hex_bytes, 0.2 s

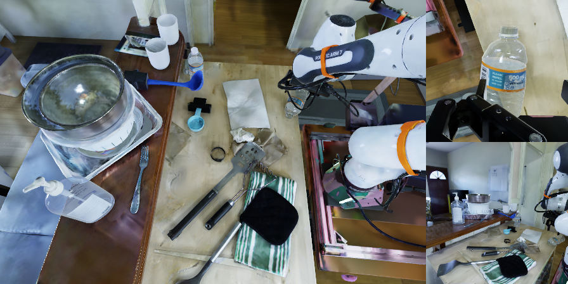R 340 756 598, -4 100 4, -92 -5 38, 86. Camera 862, 0 89 45, 100 0 0

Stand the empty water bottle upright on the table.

7EF7B982281D80E82F068
